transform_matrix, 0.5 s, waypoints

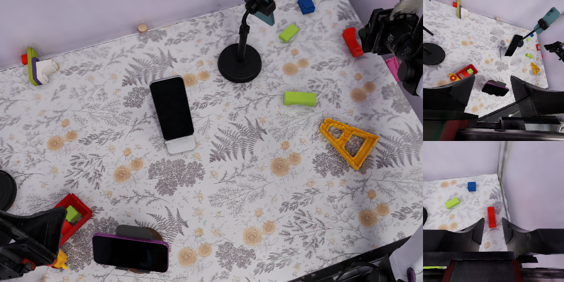R 534 -531 94, 91 -12 -40, -13 -99 2, 47. L 290 226 265, 82 -36 -45, -15 -89 43, 89. Camera 150 -6 772, 32 -10 -94, -31 -95 0
right matrix: 0.399 -0.126 0.908 0.534 -0.036 -0.992 -0.122 -0.531 0.916 0.016 -0.401 0.094; gripper: 0.047
left matrix: 0.554 -0.155 0.818 0.290 0.281 -0.890 -0.359 0.226 0.784 0.429 -0.450 0.265; gripper: 0.089

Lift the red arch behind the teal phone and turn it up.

right matrix: 0.472 -0.036 0.881 0.531 -0.030 -0.999 -0.025 -0.526 0.881 -0.015 -0.473 0.061
left matrix: 0.554 -0.155 0.818 0.290 0.281 -0.890 -0.359 0.226 0.784 0.428 -0.449 0.265
